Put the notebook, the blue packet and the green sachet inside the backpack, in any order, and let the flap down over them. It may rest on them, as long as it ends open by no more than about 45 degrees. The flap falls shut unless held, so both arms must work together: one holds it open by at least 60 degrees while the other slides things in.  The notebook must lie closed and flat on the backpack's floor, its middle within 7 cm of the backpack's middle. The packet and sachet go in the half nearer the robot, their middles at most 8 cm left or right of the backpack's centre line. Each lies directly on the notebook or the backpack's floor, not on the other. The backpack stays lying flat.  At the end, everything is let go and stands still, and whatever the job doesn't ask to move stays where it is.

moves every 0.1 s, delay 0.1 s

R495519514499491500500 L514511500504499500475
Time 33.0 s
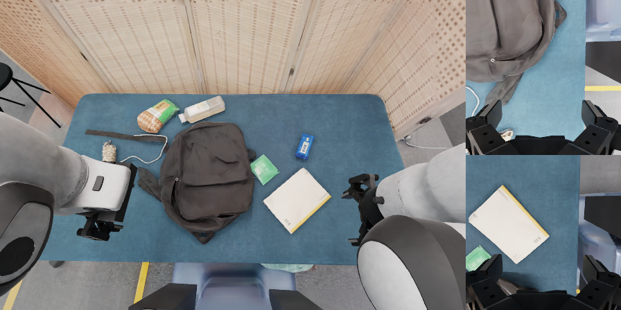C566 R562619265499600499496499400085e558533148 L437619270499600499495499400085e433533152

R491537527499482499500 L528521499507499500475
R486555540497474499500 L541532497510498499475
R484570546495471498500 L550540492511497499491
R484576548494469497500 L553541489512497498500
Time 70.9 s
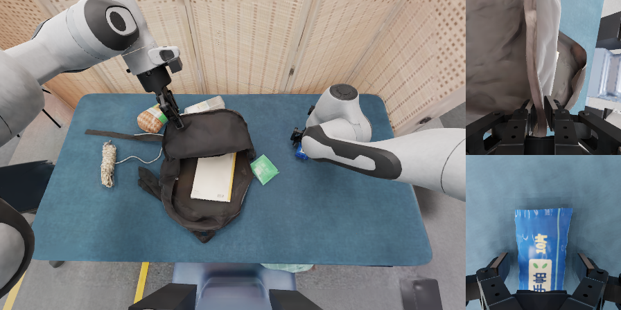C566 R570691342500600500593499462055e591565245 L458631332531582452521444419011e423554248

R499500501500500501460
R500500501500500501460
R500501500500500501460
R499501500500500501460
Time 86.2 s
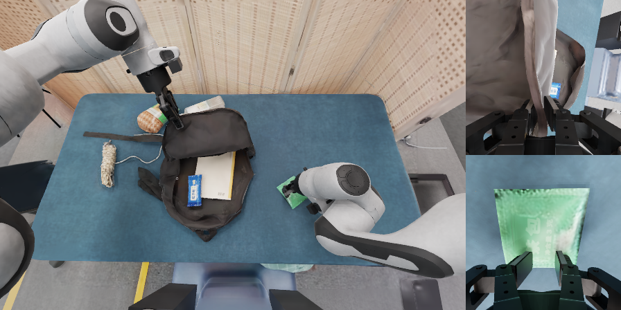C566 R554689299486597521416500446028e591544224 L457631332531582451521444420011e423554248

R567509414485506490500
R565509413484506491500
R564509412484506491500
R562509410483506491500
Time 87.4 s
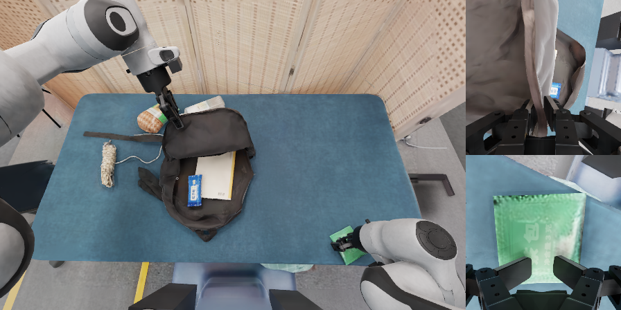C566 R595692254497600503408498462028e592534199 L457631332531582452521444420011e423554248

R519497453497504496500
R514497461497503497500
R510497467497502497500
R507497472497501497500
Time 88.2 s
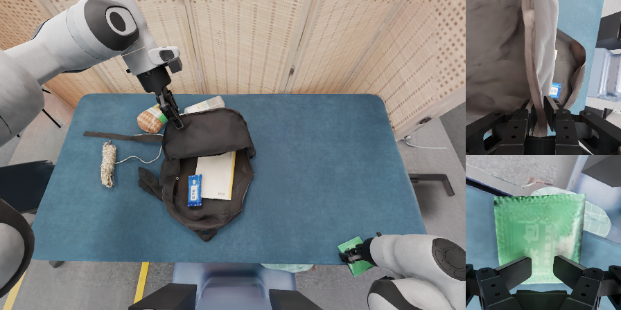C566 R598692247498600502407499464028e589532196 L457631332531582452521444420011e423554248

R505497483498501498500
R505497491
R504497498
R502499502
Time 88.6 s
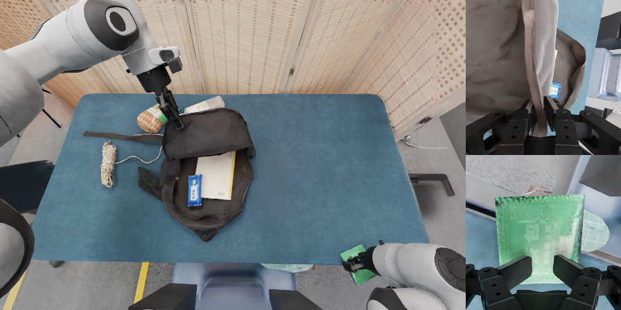C566 R600691241500600500406500465028e586531196 L457631332531582452521444420011e423554248

R500500505
R500500505
R499500505
R499501505
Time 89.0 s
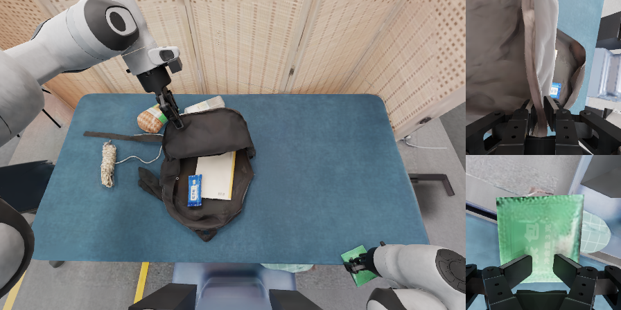C566 R600691241500600500406500465028e585530196 L457631332531582452521444420011e423554248

R499501505
R499501504
R503501511
R506501517
R509501523
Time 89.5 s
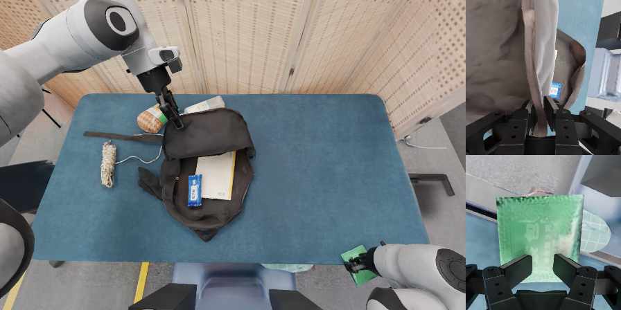C566 R600691242501600500406501465028e585530196 L457631332531582452521444420011e423554248

R511502527
R511503529
R510505530499501502500
R509506531499502503500
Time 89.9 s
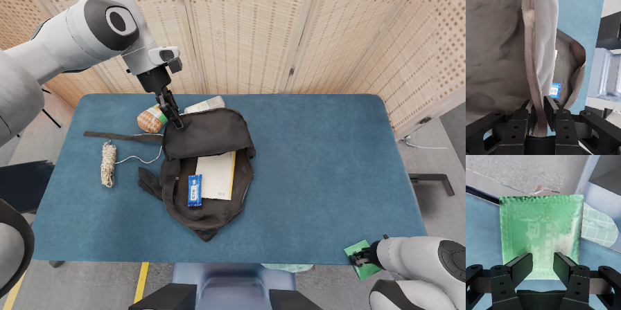C566 R604689247503600500407503464028e586531196 L457631332531582452521444420011e423554248

R508507531500503504500
R505507520500503504500
R501508510500504504500
R496508498500504504500e519507495
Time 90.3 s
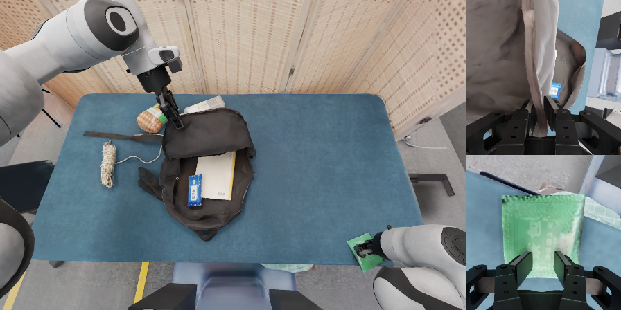C566 R607689252503600500406503465028e588532197 L457631332531582452521444420011e423554248

R493508490499504504500e514504493
R491508483499503504500
R488508476499503504500
R487508478499502503500
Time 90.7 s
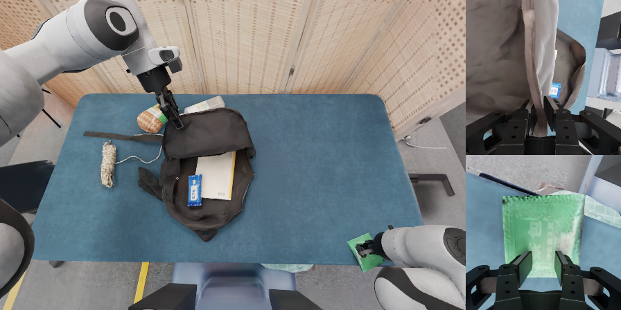C566 R608689251503600501405503467028e589532196 L457631332531582452521444420011e423554248

R488508480499501503500
R488507483
R489507484498500502500
R489507484498500502500
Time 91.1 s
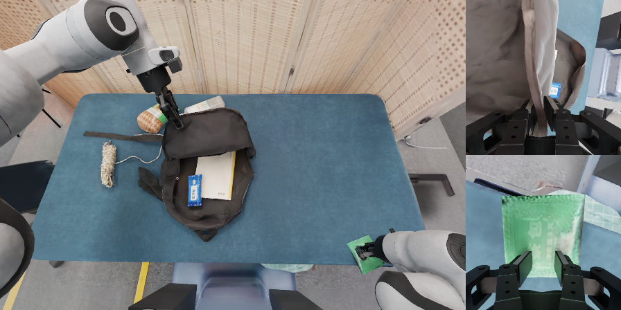C566 R607689250502600502405502468028e589532195 L457631332531582452521444420011e423554248

R489507485498500502500
R489507485498500502500
R489507485498501502500
R490507482498501502500
R490507478498501502500
R491507475498501502500
R491507472498501502500
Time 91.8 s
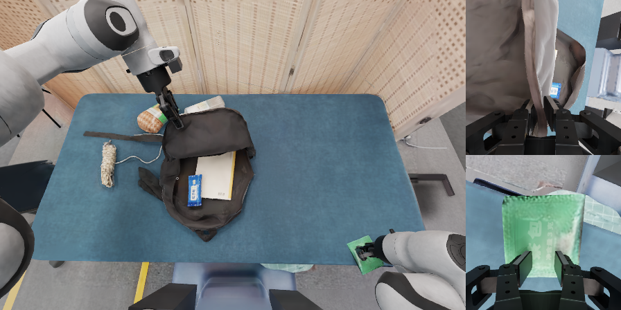C566 R607689249502600502405502468028e589532195 L457631332531582452521444420011e423554248

R491507473497500502500
R492507475497500502500
R492507477496500502500
R492507478496500502500
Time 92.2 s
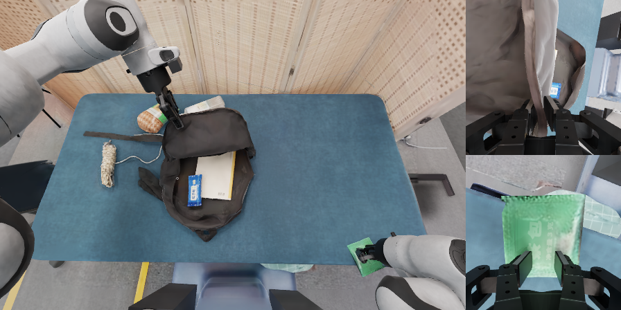C566 R607689248501600503405502469028e589532194 L457631332531582452521444420011e423554248

R492507479496499502500
R492507479497499502500
R492507480497499502500
R492507480497500502500
R493503483496500501514
R495499487496500501514
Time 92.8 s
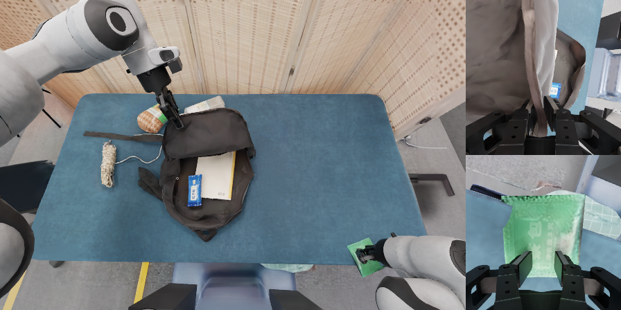C566 R607689248501600503405502469028e588531194 L457631332531582452521444420011e423554248

R496497490496500501514
R497495494497499501500
R500492497
R501490499
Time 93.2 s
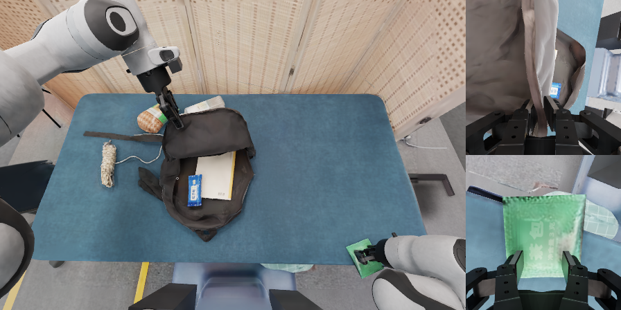C566 R606688247499600502405499469042e585530193 L457631332531582452521444420011e423554248

R503483498
R505477497497500498500e488494465
R530470498497500498500e501498453
R556463502e511502447
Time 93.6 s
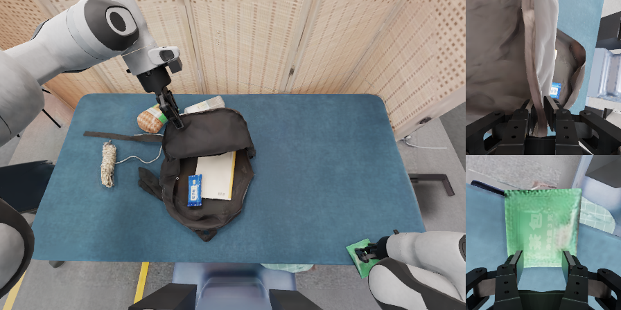C566 R605685247499600499405499467042e582529190 L457631332531582452521444420011e423554248

R572459506505495496500e518505440
R578458512512490496500
R560467505520479494500
R539478497524471492500
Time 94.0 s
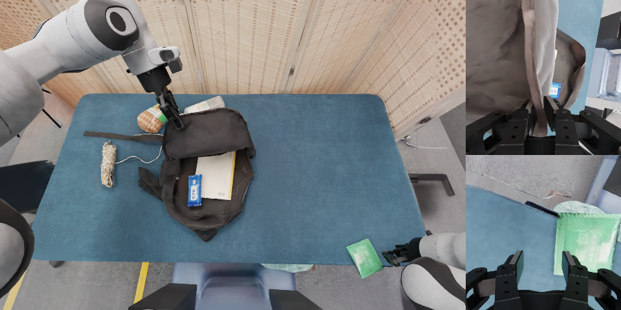C566 R627675247505600504409507459042e584529179 L457631332531582452521444420011e423554248

R524487491529465490500
R515491489531462490500
R507495487532460490500
R502496489533460490500
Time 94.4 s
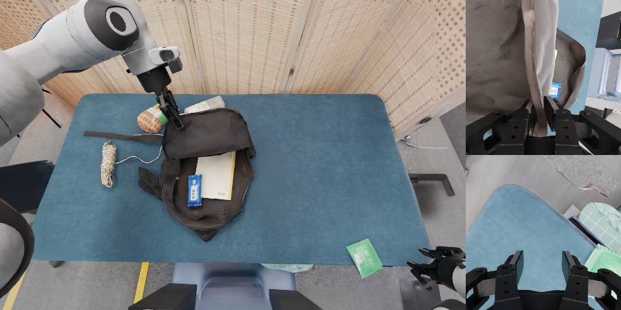C566 R637673241511595530433530432042e588535160 L457631332531582452521444420011e423554248

R493498491535460490500
R485499493537460490500
R472502493539459490500e441665338
R464504494541458489500e410677363
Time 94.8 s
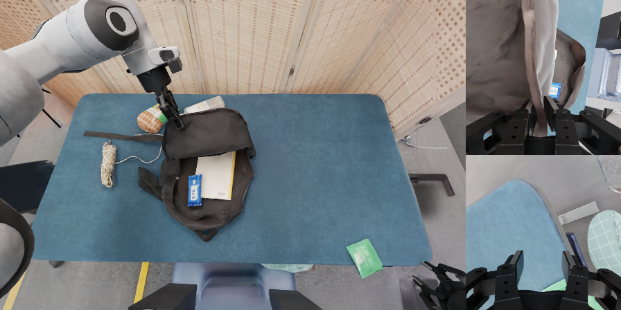C566 R636675233503586551462548421042e589551133 L458631332531582452521444420011e423554248

R457505493543457488500e392672399
R451507491544455486500e389656434
R450514493540460487500e406628462
R452521493536464487500e428601482
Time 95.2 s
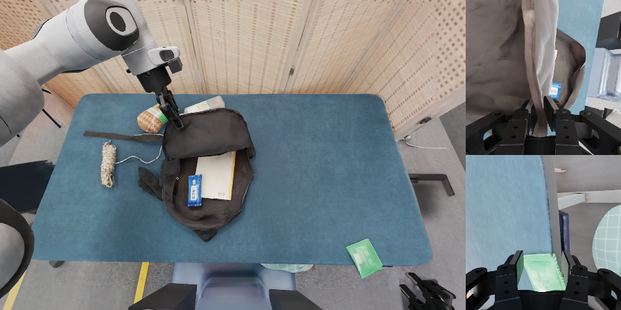C566 R624680227484567573498573432042e566586105 L458631332531582452521444420011e423554248

R459530500527475491500e458574492
R467535508518486495500
R476530520509493499500
R480524528503495500500
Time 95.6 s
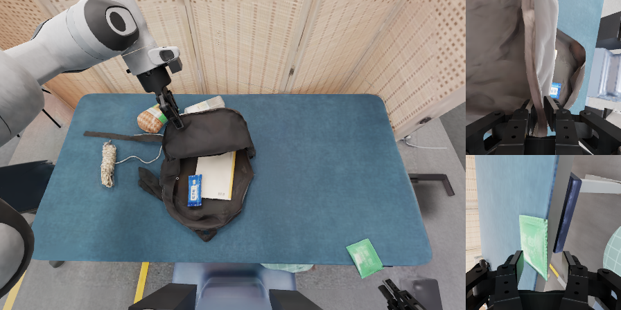C566 R612687225474550583515587452042e553603101 L457631332531582452521444420011e423554248

R485517534500497500500
R488514539
R491510532e538515499
R493507523e528512500
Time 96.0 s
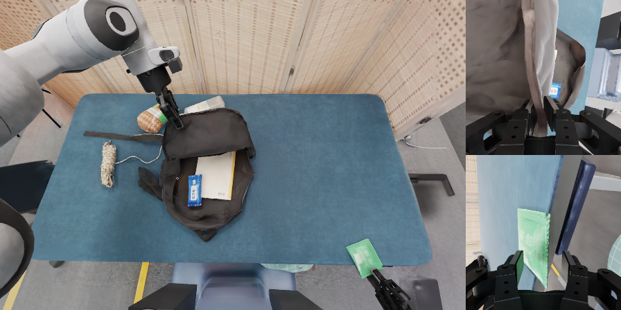C566 R609690233472550582518587453042e558607101 L457631332531582452521444420011e423554248

R495503513500500502500
R497501507501500502500
R497494505502501503500
R497487505504501503500
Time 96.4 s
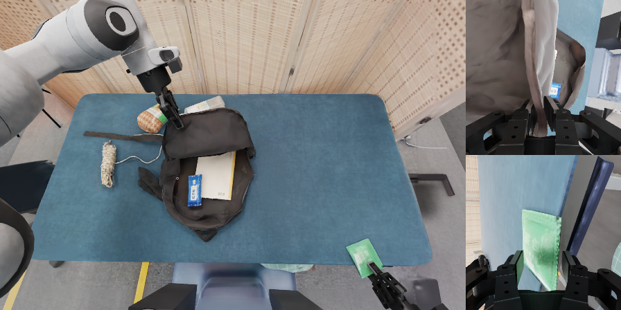C566 R608690235471550582518587454042e562608101 L457631332532582452521444420011e423554248

R497482505505501504500
R496479505506500504500
R496485504505499503500
R496491505504499502500e493506500
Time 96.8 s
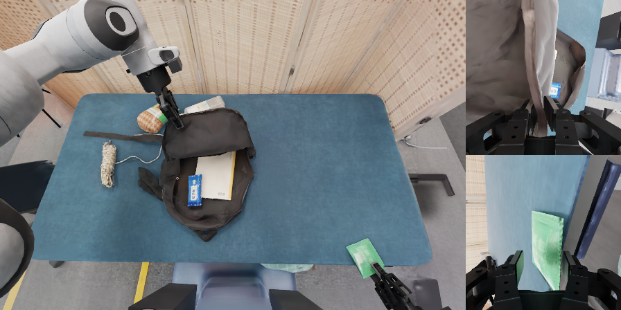C566 R609685235472546584516589456042e559607101 L457631332532582452521444420011e423554248

R496496505503499502500e498506500
R495498506503499502500
R495499505502499502500
R495499505
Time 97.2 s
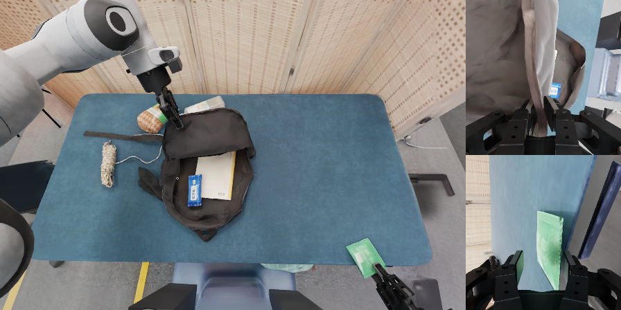C566 R609684235472545584515589457042e558607101 L457631332532582452521444420011e423554248

R496499505
R497500504
R498500503
R499501502
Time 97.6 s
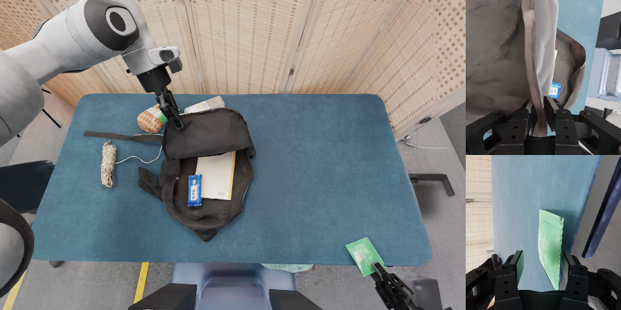C566 R608683236470544585515590459042e558608101 L458631332532582452521444420011e423554248

R500502501
R501502500
R501503499
R502503498
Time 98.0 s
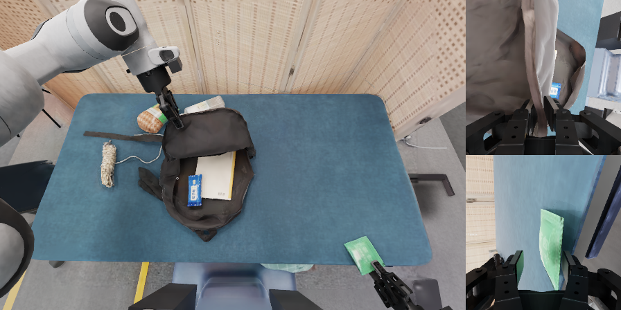C566 R607683237470543585514590459042e558609101 L458631332532582452521444420011e423554248

R502503498
R502502499
R501502499
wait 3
R499501502502499501460
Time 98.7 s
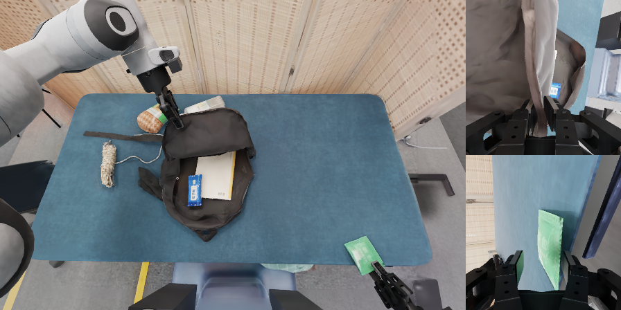C566 R608684236471543585514590459042e558609101 L458631332532582452521444420011e423554248

R499501504504499501460
R499501505506500502460
R499500506507500502473
R500499505506500501488e502507500
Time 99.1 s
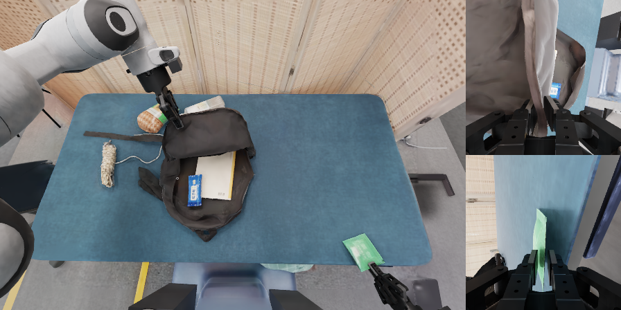C566 R607684237469540586512592462004e557611101 L458631332532582452521444420011e423554248

R501499502504500500500e503501500
R501498499
R501495498
R510480518
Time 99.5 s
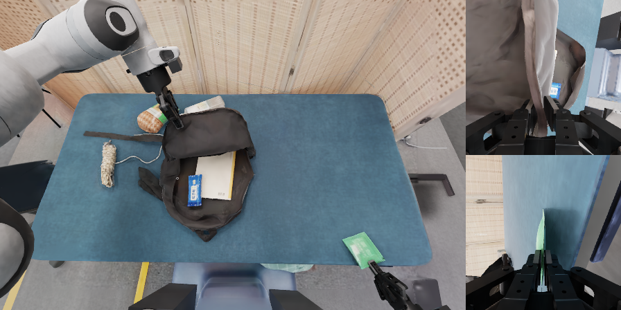C566 R607683238469537588511593465004e559613101 L458631332532582452521444420011e423554248

R521466537
R520456553499497499496e576498506
R514451563499494499496e592494512
R487458560497487497496
